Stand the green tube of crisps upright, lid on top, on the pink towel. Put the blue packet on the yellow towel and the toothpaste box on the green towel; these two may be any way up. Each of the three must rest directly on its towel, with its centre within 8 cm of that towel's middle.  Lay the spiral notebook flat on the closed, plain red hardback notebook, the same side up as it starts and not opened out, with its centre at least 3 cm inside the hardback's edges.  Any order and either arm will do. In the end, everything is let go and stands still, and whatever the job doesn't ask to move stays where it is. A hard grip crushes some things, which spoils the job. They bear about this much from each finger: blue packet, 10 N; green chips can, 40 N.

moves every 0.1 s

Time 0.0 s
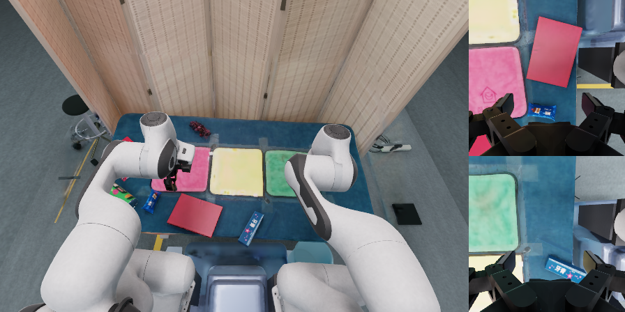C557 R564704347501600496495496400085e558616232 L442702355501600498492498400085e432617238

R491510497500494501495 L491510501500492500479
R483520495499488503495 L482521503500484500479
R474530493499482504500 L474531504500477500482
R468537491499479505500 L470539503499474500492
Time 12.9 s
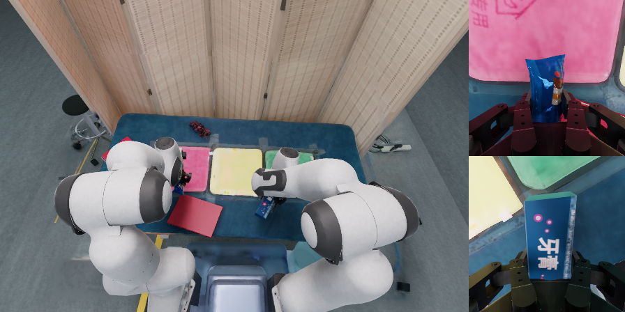C557 R538758358490598483586500448046e555611288 L433758379500600500600500504032e434612299

R521501531 L534503522499493500500
R522502532 L536504523499492500500
R523502533498498501490 L538504524499492500500
R525502536499498501490 L542504526499490499500
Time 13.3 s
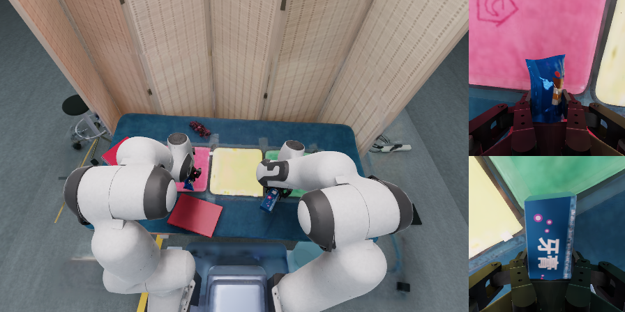C557 R545758366490598483586500448046e555613293 L444757384499600500599500513032e436613302

R522501531 L535504522499493499500
R522502532499497501490 L537504523499492499500
R523502533499497501490 L538504524499492499500
R525501537499497501490 L543503526499491500500
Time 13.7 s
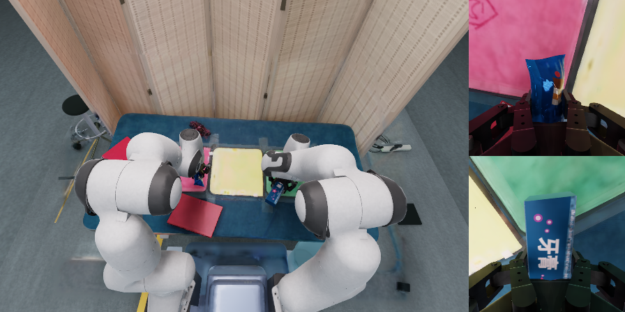C557 R550758373490598483586500448046e555615298 L453757388500600500598500520032e438615306

R521502531499498501490 L536503522499493500500
R522502532499498501490 L538504523499492499500
R522502533499497501490 L539504524500491499500
R524502536499497502490 L543504526500490499500
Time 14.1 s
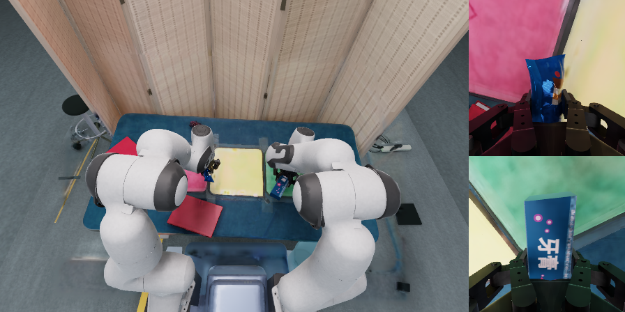C557 R557757383491598483586499448046e555618304 L465757394500600501596500530032e441617311

R520502530499497502490 L536504522499493500500
R521502532499498502490 L538504523499493500500
R522502533 L540504525499492499500
R524502537499498502490 L544504527499490499500
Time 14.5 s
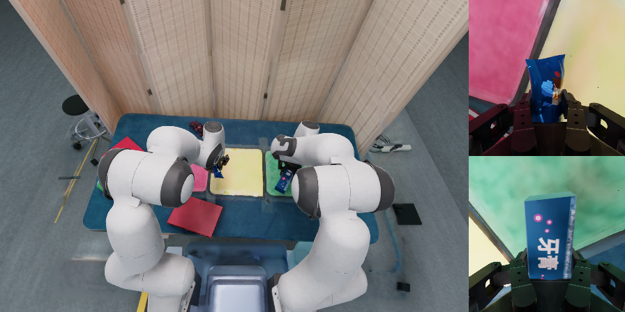C557 R564757391491598483586499449046e556621310 L476757399500600501593500537032e445619315

R519502531499498502490 L536504523499492499500
R519506531499498502490 L538505524499492500500
R519509532499498502490 L539507525499492500500
R521511534499498502490 L543507528499491500500
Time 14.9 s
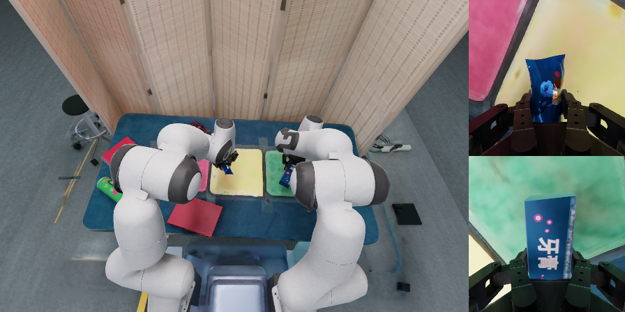C557 R570758398492598483586498449046e557625315 L487757404500600500589500545032e448623319

R516510527499498503490 L533507523500493500500
R512517522499498503490 L527517521500494500500
R507522517499498503490 L521524518499495500500
R504525514500498504490 L518527517499496500500
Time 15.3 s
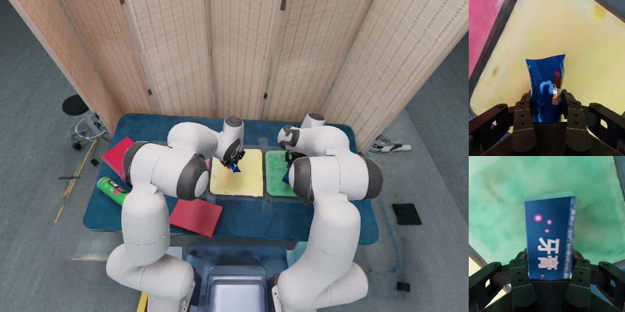C557 R574762403493598481586496449046e558629321 L495761407500600500586500551032e452627324

R501521512500498504490 L514523515
R499519511501499505490 L511521513
R498517511502499505490 L508519511
R497515510502499505490 L506517510
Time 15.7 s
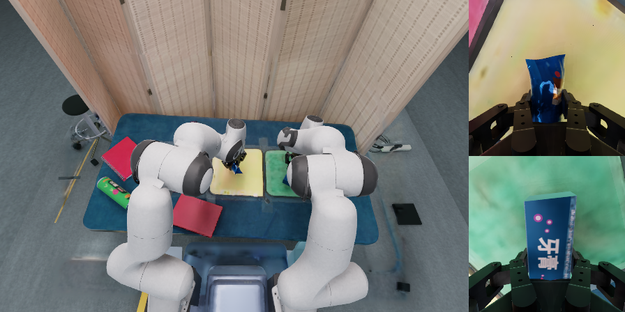C557 R575767404493598479586495450046e558632324 L497767408499600498585502552032e454631328

R497514510503499505490 L506515510
R496513510503500505490 L506514510
R496513510503500505490 L507513510503500499500
R496512509503500505490 L507513510503500499500
